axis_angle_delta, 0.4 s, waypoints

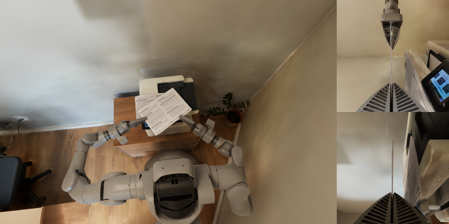R 389 -93 383, 67 74 0, 0 0 -100, 1. L 400 141 383, 33 -94 -1, 0 0 -100, 1. Camera -5 8 1465, 38 -2 -93, -10 -100 -2

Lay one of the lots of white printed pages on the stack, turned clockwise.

right position: 0.0 0.0 -0.2; rotation: -0.84 -0.14 0.52 0.3; gripper: 0.0
left position: -0.6 0.5 -0.2; rotation: -0.82 0.26 -0.52 0.2; gripper: 4.1
